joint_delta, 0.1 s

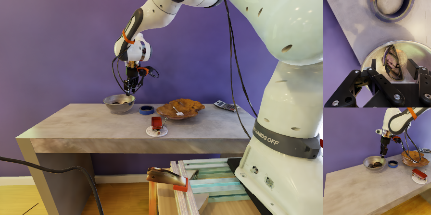R joints 34 48 -3 -82 8 142 -39, 645 422 114, 12 16 -98, -91 41 -4, 62. Camera -288 311 387, 92 -8 -37, -9 -100 0

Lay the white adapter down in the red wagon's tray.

R510425477376511539549500
